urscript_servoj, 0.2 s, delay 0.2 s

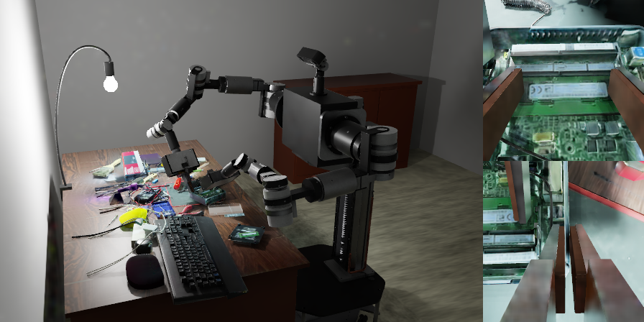R joints 5 85 -24 -56 143 61 -78, 528 -79 44, -20 53 -82, 93 37 1, 3. L joints 3 84 13 -103 -47 38 -51, 466 -71 40, 28 -71 -64, -93 -36 0, 49. Camera 947 1676 824, -32 -88 -34, -94 34 0
servoj([0.0838, 1.4806, -0.4172, -0.9829, 2.4990, 1.0715, -1.3664]) # right
rq_move(245) # right
servoj([0.0505, 1.4646, 0.2298, -1.7942, -0.8175, 0.6595, -0.8833]) # left
rq_move(85) # left

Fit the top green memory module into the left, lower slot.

servoj([0.0800, 1.4841, -0.4179, -0.9849, 2.5011, 1.0656, -1.3577]) # right
rq_move(255) # right
servoj([0.0512, 1.4430, 0.2262, -1.8243, -0.8083, 0.6711, -0.8881]) # left
rq_move(111) # left
